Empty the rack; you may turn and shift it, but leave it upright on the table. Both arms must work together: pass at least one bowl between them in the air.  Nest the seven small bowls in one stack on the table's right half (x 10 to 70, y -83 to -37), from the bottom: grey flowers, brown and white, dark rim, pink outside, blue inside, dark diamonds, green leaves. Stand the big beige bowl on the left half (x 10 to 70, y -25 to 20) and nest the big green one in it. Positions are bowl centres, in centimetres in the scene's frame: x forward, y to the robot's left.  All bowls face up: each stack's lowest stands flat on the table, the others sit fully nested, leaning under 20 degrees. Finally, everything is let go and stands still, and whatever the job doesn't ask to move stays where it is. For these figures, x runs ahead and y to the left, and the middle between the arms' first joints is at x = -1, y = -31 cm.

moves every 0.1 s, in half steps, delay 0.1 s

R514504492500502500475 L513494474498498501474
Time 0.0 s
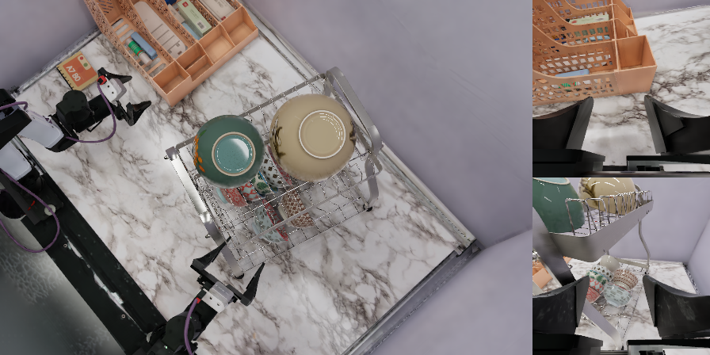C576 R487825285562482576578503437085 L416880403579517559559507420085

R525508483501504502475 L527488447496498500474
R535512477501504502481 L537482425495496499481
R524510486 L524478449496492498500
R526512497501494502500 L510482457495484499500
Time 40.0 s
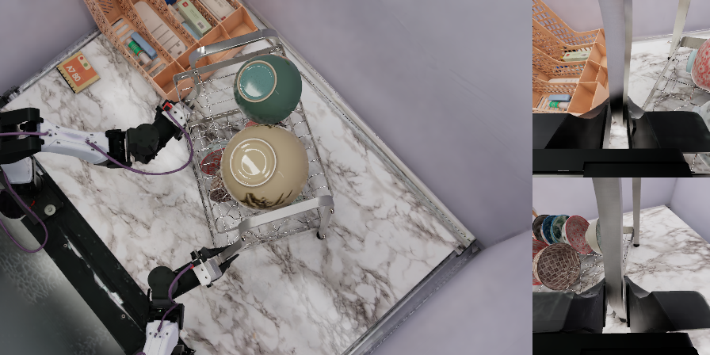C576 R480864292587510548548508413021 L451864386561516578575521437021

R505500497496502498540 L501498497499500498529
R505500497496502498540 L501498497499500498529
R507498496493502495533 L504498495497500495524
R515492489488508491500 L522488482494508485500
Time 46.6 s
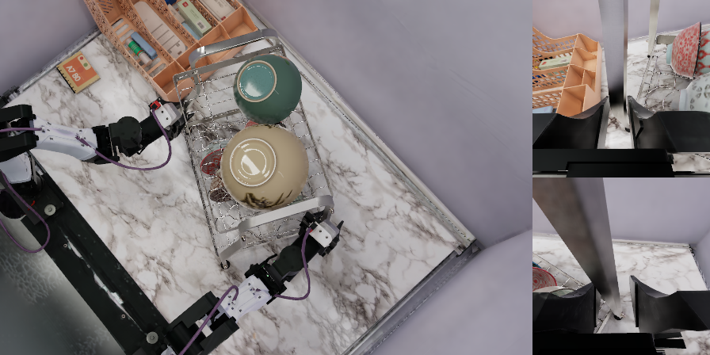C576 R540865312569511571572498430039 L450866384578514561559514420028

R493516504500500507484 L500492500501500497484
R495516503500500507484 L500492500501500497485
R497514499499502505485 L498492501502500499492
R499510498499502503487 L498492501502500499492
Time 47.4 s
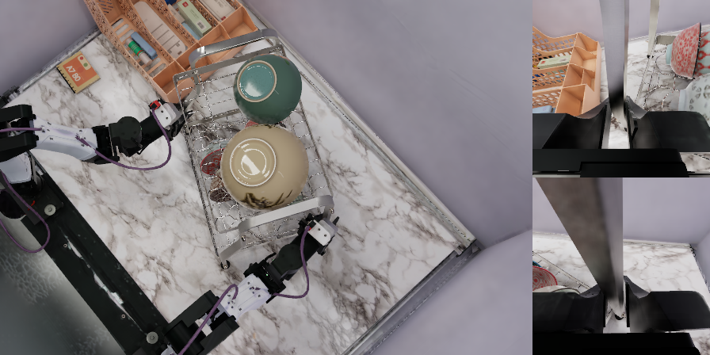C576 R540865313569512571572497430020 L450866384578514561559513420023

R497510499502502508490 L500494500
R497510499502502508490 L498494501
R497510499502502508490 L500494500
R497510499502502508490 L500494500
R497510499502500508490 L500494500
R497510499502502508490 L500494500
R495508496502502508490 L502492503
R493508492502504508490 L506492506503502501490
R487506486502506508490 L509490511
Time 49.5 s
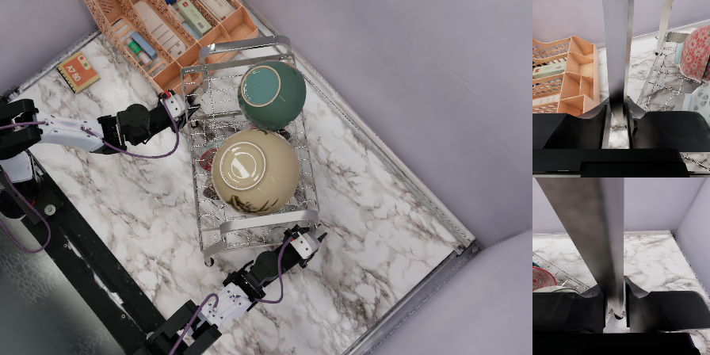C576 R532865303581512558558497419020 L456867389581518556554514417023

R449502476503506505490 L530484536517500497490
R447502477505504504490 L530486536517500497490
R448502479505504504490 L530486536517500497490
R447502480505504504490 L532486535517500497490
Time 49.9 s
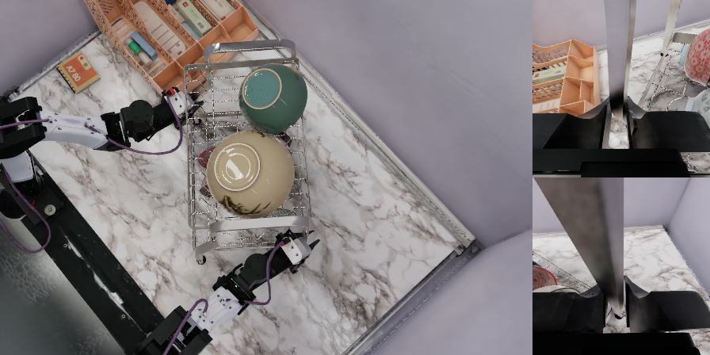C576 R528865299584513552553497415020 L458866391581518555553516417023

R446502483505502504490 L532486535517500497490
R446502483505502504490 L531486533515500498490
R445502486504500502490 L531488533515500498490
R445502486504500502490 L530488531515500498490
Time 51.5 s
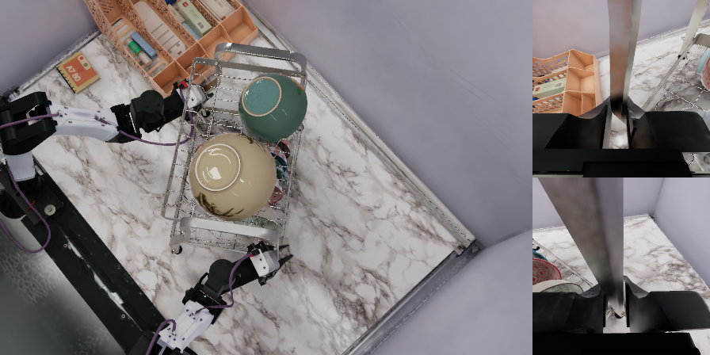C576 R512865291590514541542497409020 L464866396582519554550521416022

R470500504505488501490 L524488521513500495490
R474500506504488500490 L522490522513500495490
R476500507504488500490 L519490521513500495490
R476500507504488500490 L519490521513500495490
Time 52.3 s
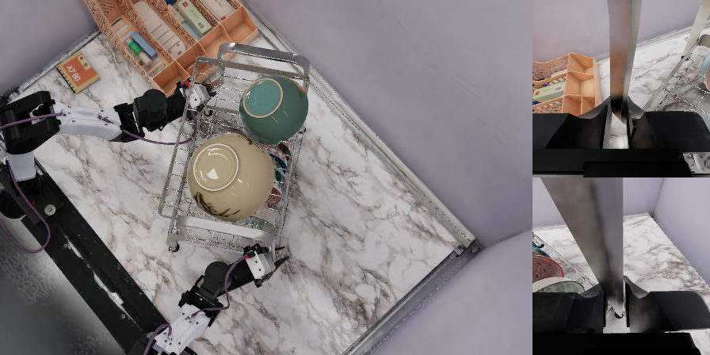C576 R510865290590514542542497409019 L466866396583517553549523416021

R488500512505490501490 L503492512507498496490
R488500512505490501490 L502492511505498497490
R490500510505490501490 L500492512505498497490
R490500510505492501490 L499492510
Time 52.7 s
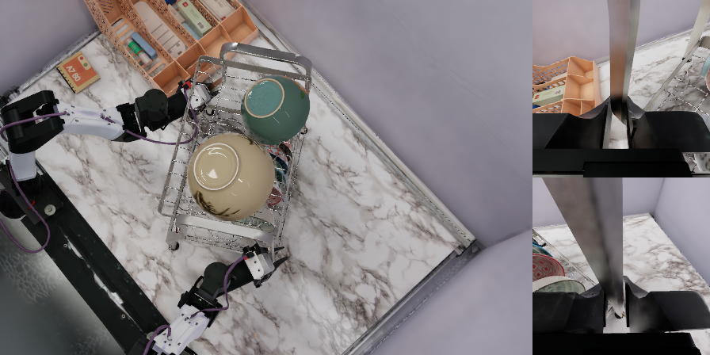C576 R509865290590513542543497410019 L467866397584515553549523416022

R490500510505492501490 L498492508
R492500509503492501490 L496494509
R493500511503492501490 L496494509
R493500511503492501490 L495494507
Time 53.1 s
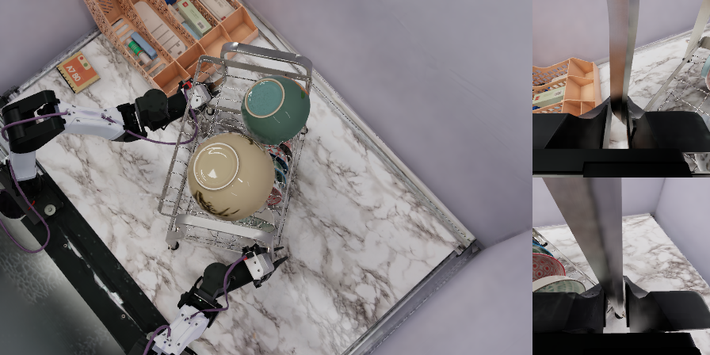C576 R509865290590513542543497410019 L468866397584514552549524416022

R493500511503492501490 L497494506
R493500511503492501490 L497494506
R492500509503492501490 L497494506
R493500511503492501490 L497494506
R493500511503492501490 L497494506
R493500511503492501490 L497494506
R493500511503492501490 L497494506
R493500511503492501490 L497494506
R493500511503492501490 L497494506
R493500511503492501490 L497494506
R493500511503492501490 L497494506
R493500511503492501490 L497496506
R493500511503492501490 L497494506
R493500511503492501490 L498496504
R489500509503492501490 L499494505
R484500509503494501490 L501496506
R478500506503494501490 L504494507503500501490
R472500504503494501490 L507494508
R468500500 L511494507
R467500496 L517496506502502499490
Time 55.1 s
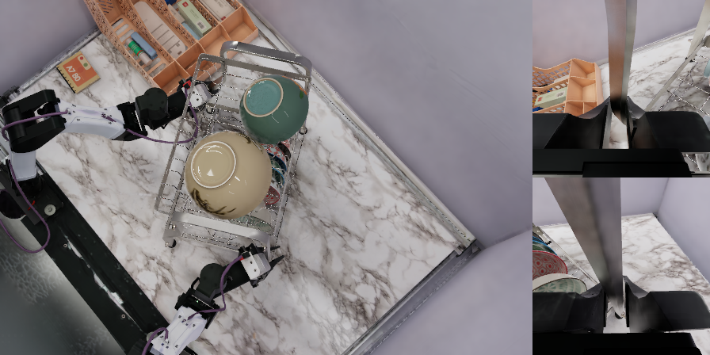C576 R506865291588513545546497411019 L468866398584515553548526416022

R467500491503502501490 L521494504
R468500489503506501490 L525496499498506497490
R470500485503508501490 L528496496496506498490
R471500482503510501490 L531496494495508496490
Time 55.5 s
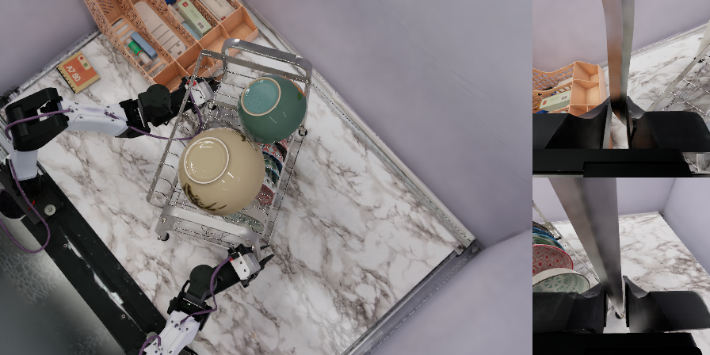C576 R500865292587513548549498413019 L469865401583514554548529417021

R474500478503512501490 L533496490495508496490
R474500478500514500490 L535496489495510496490
R475498477500514500490 L538498485493510495490
R477498476500516500490 L539498484493512495490
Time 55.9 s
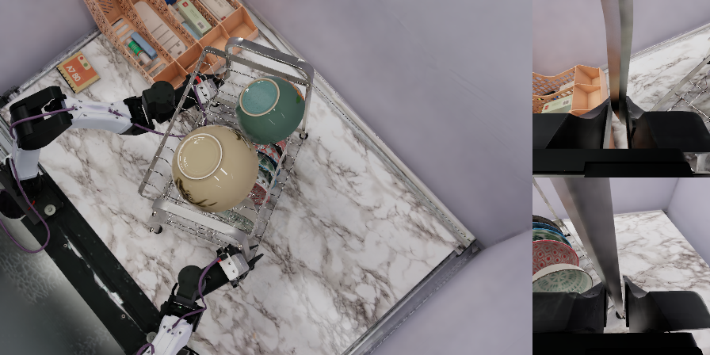C576 R494865292586513550550499414018 L471865403583514553547532418021

R480498477499516498490 L541498483492512493490
R481498476499518498490 L545500481490512494490
R481498476499520498490 L546500480490514494490
R481498476499520498490 L548500479490514494490
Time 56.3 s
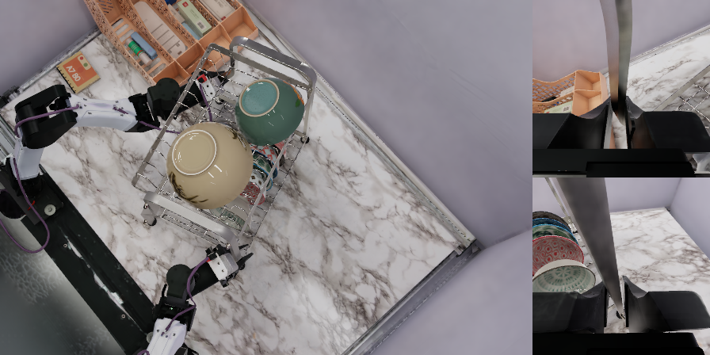C576 R487865292585514551551500414018 L475865405584514553546534418020

R482498478498520497490 L550502478487516494490
R483498480498520497490 L551502477487516494490
R484498481498518497490 L554502478487518494490
R487498482498518497490 L556502477485520495490
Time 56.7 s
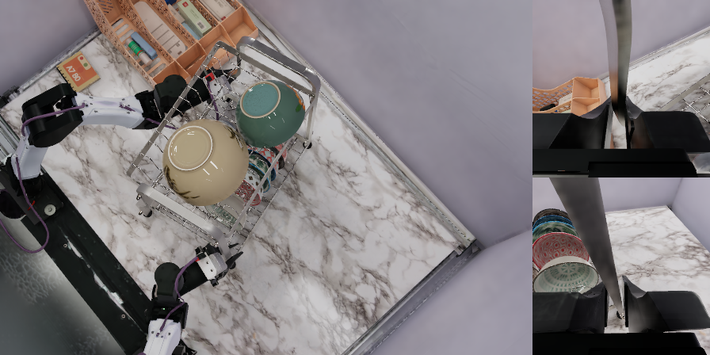C576 R482865293585513551551500414017 L479865406585513551544536418019

R489498485495516496490 L554504478485520495490
R493498488495516496490 L554504478483520494490
R495496491495516496490 L552504479483520494490
R496496493495516496490 L552504481483520494490
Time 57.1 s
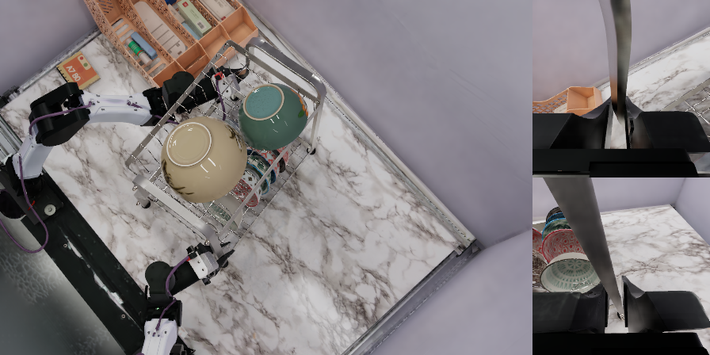C576 R477865294584513552552502415016 L486864406588513546539537415018

R497496495493516495490 L550504482483520494490
R498496497493516495490 L548504484484518496490
R502496499493514495490 L547504485484518496490
R503496501493514495490 L548504486482516497490
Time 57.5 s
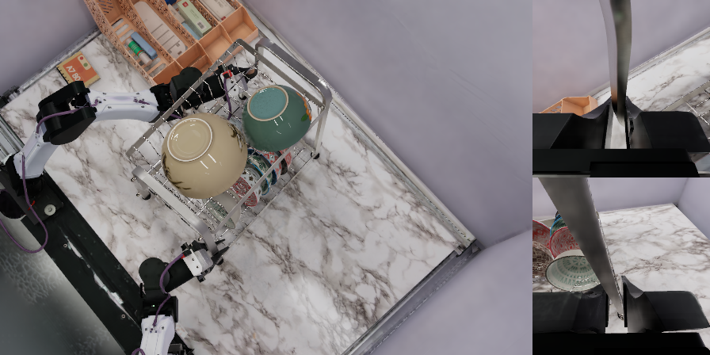C576 R474865296584513552553502415014 L492864407590513541534537413018

R504496502494514494490 L548504486482516497490
R504496502494514494490 L546504487482516497490
R505494504493514492490 L544506488482516497490
R507494505493512495490 L544504488482514497490
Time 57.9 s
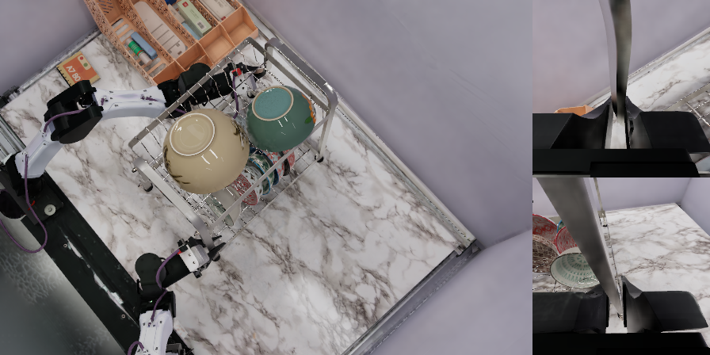C576 R472865299584513553553503415013 L498864407592513536529537412018

R508494507493512495490 L543506491482514497490
R509494508493512495490 L543506491482514497490
R512494509493512492490 L542506492482512497490
R512494509493512492490 L541506495482512497490
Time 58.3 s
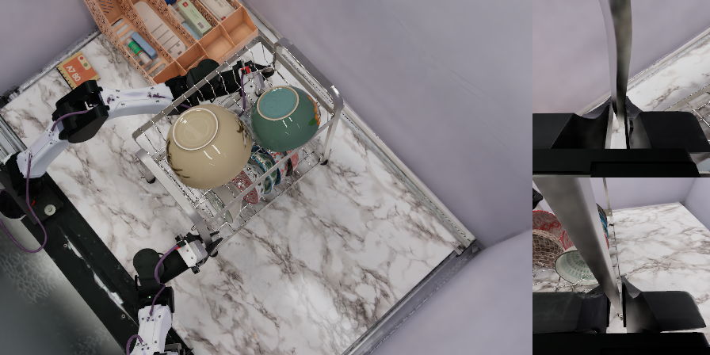C576 R470865301583513554554503416012 L504864408594513532525538411017

R515494510493512492490 L541506495482512497490
R515494510492512493490 L541506495480512498490
R515494510492512493490 L537506497480510498490
R516494512492512493491 L536508498480510498490
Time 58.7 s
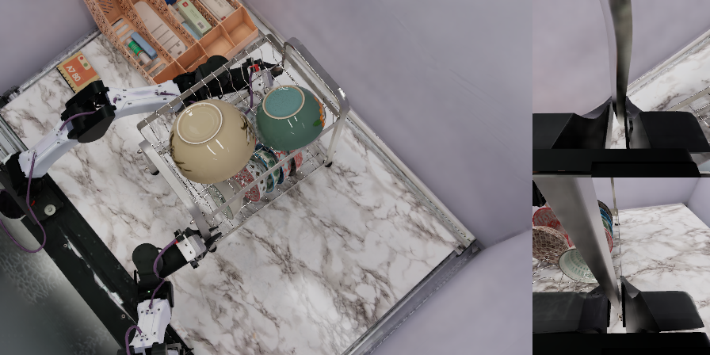C576 R470866305583513554554503416010 L510864409595513527521538410017

R516494504493512492491 L523508496480508498490
R517496506494510494491 L520510498480506498490
R518496503494510494491 L515510498481506499490
R517498506494510494491 L518510499480506498490
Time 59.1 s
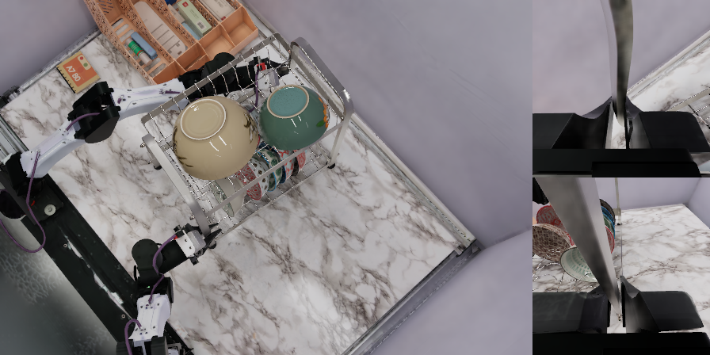C576 R470866306583513554554502416010 L514864409596513525518538409017

R519498505494510494491 L519512501480504498490
R519498505494510494491 L517512502481504499490
R519498505494508494491 L514512501481504499490
R518500503495508496491 L510514501481502499490
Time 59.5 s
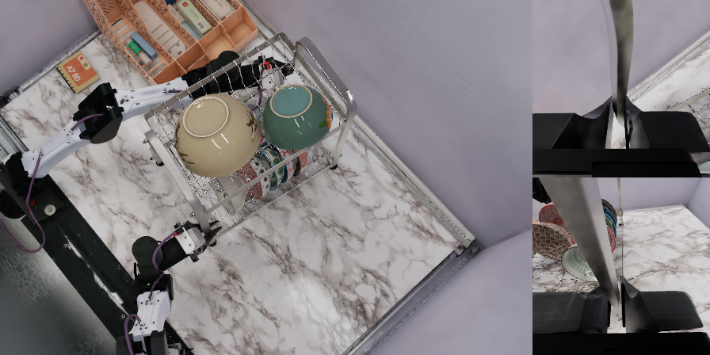C576 R470866308584513553554501416010 L517864409597513522516537409017

R518500503495508496491 L508514502481502499490
R518500503495508496491 L506514503481502499490
R517500502495508496491 L504514502481500499490
R516500500496508498491 L499514503480500498490
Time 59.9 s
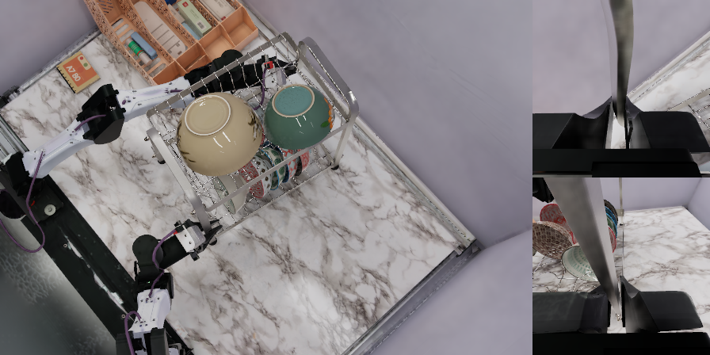C576 R470866309584512553554501416010 L519864409597513521515537408017

R516500500496508498491 L498514501480500498490
R516500500496508498491 L498514501480500498490
R516500500496508498491 L498514501480500498490
R513500499496508498491 L498514501480500498490
R512500500496506498491 L498514501480500498490
R512500500496506498491 L498514501480500498490
R512500500496506498491 L498514501480500498490
R512500500496506498491 L498514501481500499490
R512500500496506498491 L498514501480500498490
R512500500496506498491 L498514501480500498490
R512500500496506498491 L497514502480500498490
R512500500496506498491 L498514501480500498490
R512500500496506498491 L498514501480500498490
R512500500496506498540 L498514501480500498535
R512500500496506498540 L498514501480500498535
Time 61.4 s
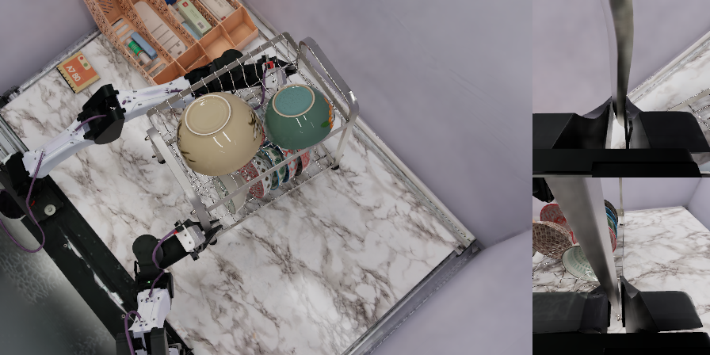C576 R470866309584512553553501416011 L519864409597513521515538409019

R513500499494506497537 L497516499478500499530
R514492496492506493505 L503536477474504503500
R493486483493506492500 L483528471476504502500
R465482472493504492500 L462520467477504500500
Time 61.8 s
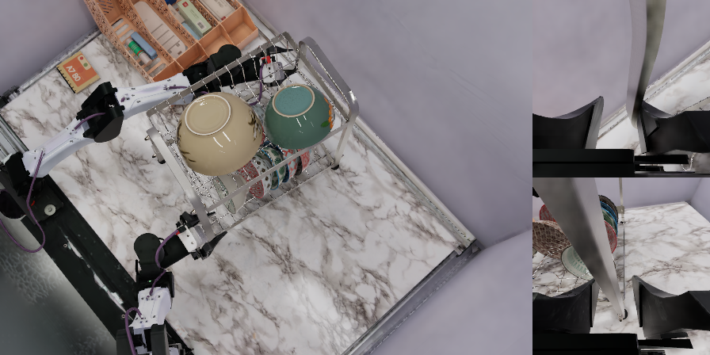C576 R470867309584514553553503415050 L518861413597509523517540410052

R446480462491502492488 L442522460480506505481
R435478457491500492488 L433512453482510508481
R444482456482494489491 L441504454494518513485
R451490459473488486500 L445504460505522516500
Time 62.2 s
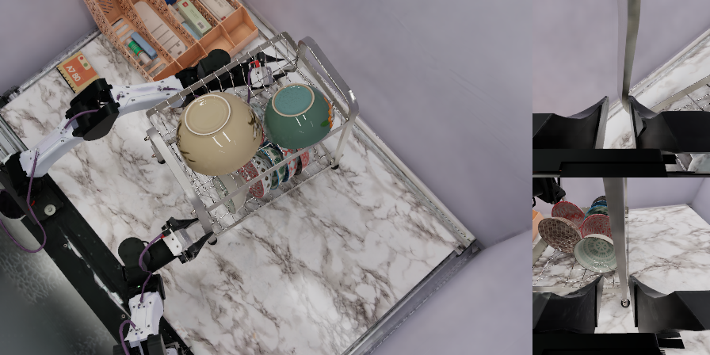C576 R461864307582512556556502417039 L511864409598509520515538409034

R455492466466478481500 L451506459511530519500
R456490472462472478500 L453510455517536520500
R457492478459466473500 L455516431516548523500
R458494483456462472500 L463524404515558526500
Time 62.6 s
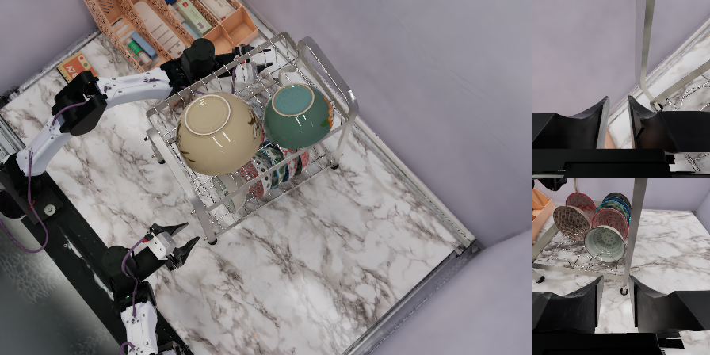C576 R453862303576514564565492424039 L502859415598510517510551414032

R458496487455458471500 L459534390512562528500
R457498490455456471500 L450540390511564531500
R458496492455454471500 L441544391508562534500
R459494494458454471500 L437544388507562535500
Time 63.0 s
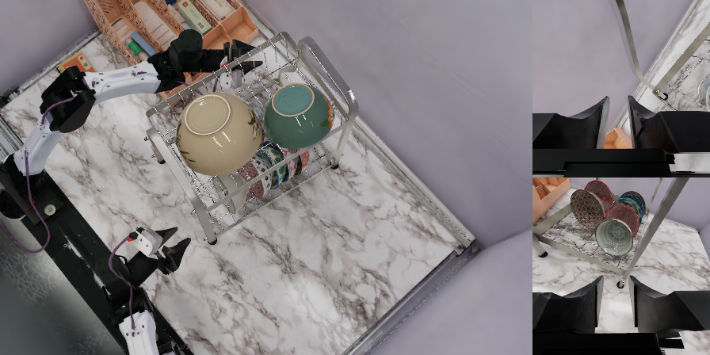C576 R448861302566518573575476438039 L497856413599512503494565424032

R460492495458452471500 L443546371506564534500
R460492495458452471500 L450550354504564535500
R470494497468464477500 L463558364494552534500
R470494497468462477500 L471558355493552532500
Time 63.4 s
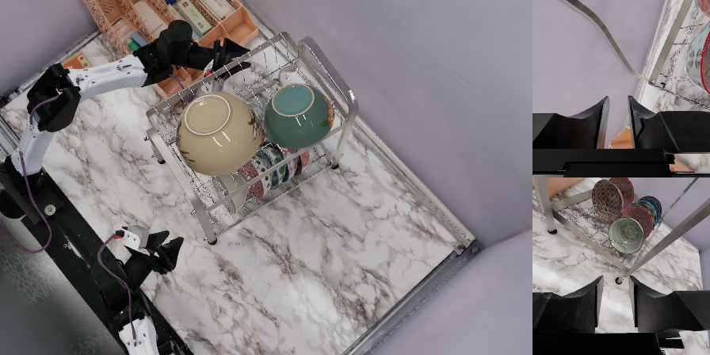C576 R443860301551526582583458462039 L490852408597519484476578443032

R479498496477472481500 L478562371486540531500
R475492496475466480500 L482560353489546532500
R480490498484474484500 L483558367483538531500
R474486499480468482500 L485542351486544527500
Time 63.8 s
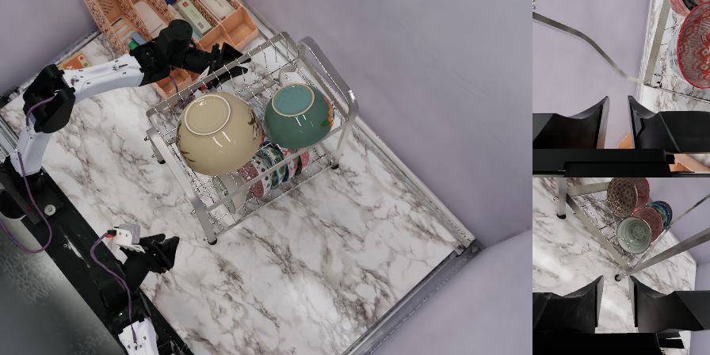C576 R440861301542533584583449478039 L488852403594524476468583454032

R471484498477464481500 L486526344490548522500
R474484499480470482500 L485526358485544522500
R474484499478466483500 L487516362486544520500
R475488496478466483500 L488510368485542518500
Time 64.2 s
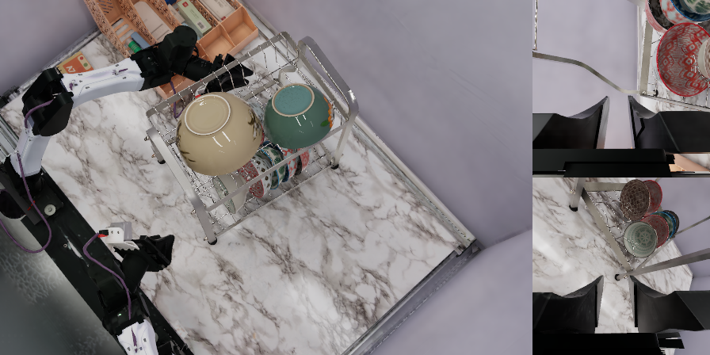C576 R437860301533539586582444494039 L489851394590526466462586466032

R476490495478466483500 L488506373485540518500
R475486496477462481500 L485514386482534520500
R475486496474458478500 L482522397476528523500
R472484496471454478500 L479528404473524525500
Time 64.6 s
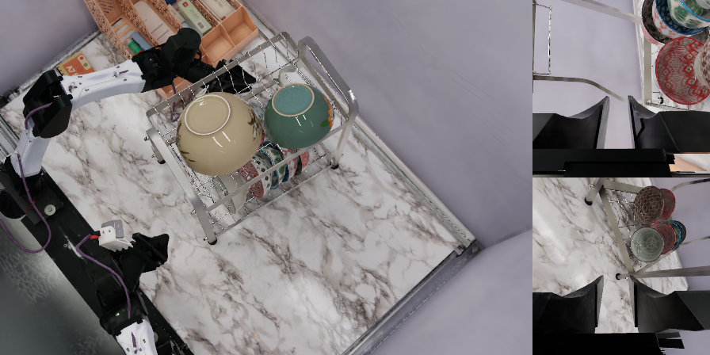C576 R433860300523547585579439512039 L490848389588526460462589476032

R474486494470454476500 L479530408471522526500
R483494494476464479500 L480530410471520526500
R483500491474462478500 L480530410471520526500
R483500491474460478500 L480530422472516528500
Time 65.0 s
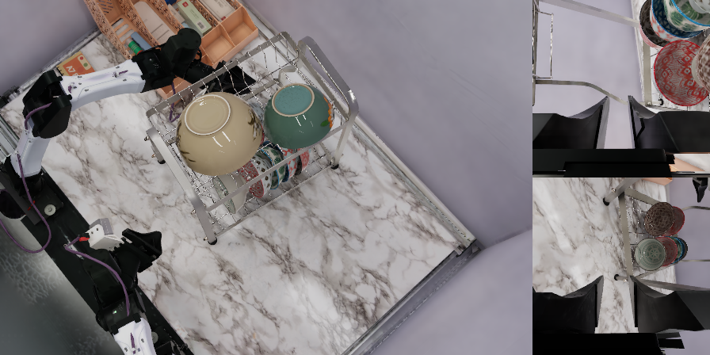C576 R430858300511556582570437533039 L490847387587526457462589477032

R486494496478466483500 L480536438476512526500
R482490497478462483500 L481542467479506524500
R483492494476460482500 L483544491484500521500
R486492496479466484500 L488540507490496515500
